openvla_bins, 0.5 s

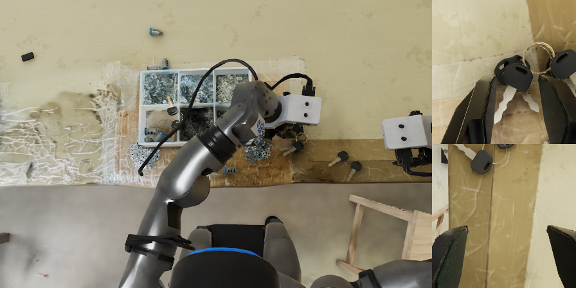R 336 5 617, -23 24 94, -7 -97 23, 55. L 161 -33 681, 60 27 75, -17 96 -21, 29. Camera 690, -5 -21 -98

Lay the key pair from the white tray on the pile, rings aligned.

128 128 128 128 128 128 171 84 120 94 130 113 118 170
